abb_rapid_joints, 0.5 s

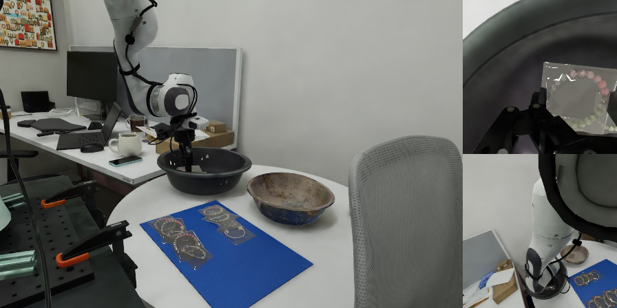R joints 33 56 -6 -98 5 156 46, 586 305 73, 7 0 -100, 33 94 2, 65. Camera 82 -538 447, 62 73 -30, 77 -63 5
MoveAbsJ [33.4,55.8,-5.6,-97.5,4.5,156.4,46.1], vmax, fine, tool0;
g_MoveTo 65.1;

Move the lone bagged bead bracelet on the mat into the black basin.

MoveAbsJ [32.5,66.5,-4.2,-86.1,4.6,158.0,44.4], vmax, fine, tool0;
g_MoveTo 25.4;
